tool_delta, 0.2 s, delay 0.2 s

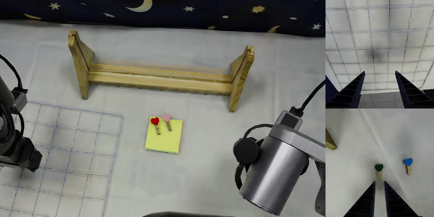R 214 834 167, 19 94 28, 84 0 -54, 20. L -296 787 148, -2 100 -8, 98 0 -18, 65. Camera 876, 0 94 33, 100 0 0

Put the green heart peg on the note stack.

R501498520500500501501 L500500500500500500501
